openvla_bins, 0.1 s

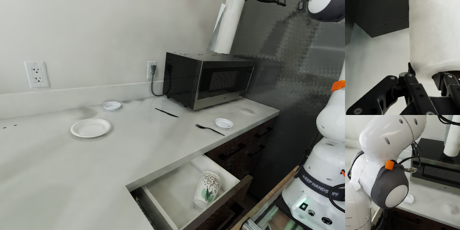R 378 -636 937, -27 34 90, -96 1 -30, 31. Camera 396, 11 -90 -42

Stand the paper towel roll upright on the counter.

138 131 123 128 128 128 0
